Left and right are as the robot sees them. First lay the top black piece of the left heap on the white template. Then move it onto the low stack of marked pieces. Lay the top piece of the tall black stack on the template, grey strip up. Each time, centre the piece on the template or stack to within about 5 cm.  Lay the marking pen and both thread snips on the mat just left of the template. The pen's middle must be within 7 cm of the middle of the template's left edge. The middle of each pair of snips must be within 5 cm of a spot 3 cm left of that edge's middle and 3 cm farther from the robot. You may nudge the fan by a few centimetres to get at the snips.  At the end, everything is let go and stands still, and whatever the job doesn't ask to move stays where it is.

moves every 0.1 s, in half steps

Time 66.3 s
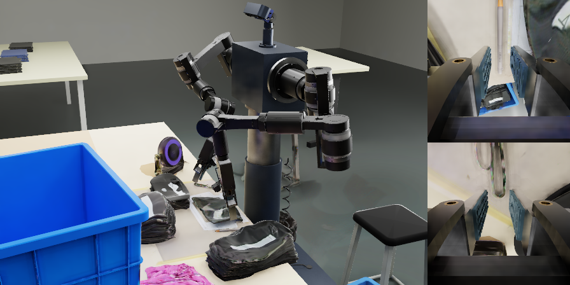C521 R482717714463591520453500412023 L518709622516599502483500599021

R500482500
R498494499
hold
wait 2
R497500507
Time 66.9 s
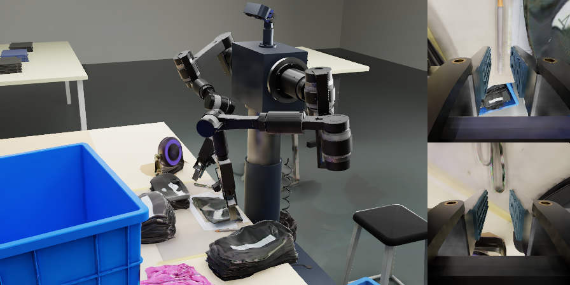C521 R482715714463591519453500412023 L518709622516599502483500599021

R489502528503498497500
R478504554507496494500
R470502579507494492500
R469500599508494490500
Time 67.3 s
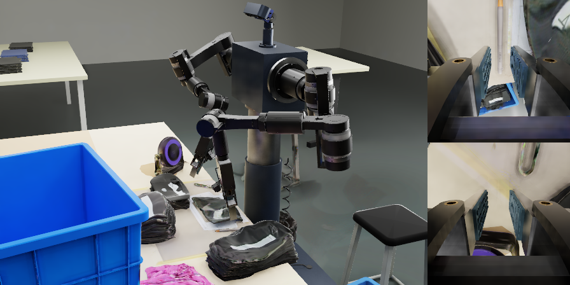C521 R479715724466592521456505410023 L518709622516599502483500599021

R472494618511492489500
R478488631511492487500
R490482635511492487500
R499478632511492489500
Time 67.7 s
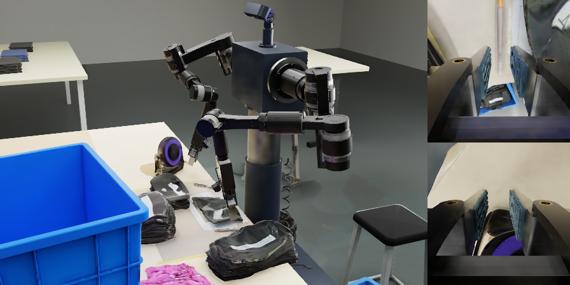C521 R476712753474593527464517408023 L518709622516599502483500599021

R510478621509494488500
R515478602508494490500
R513482578505496493500
R510488547504498495500
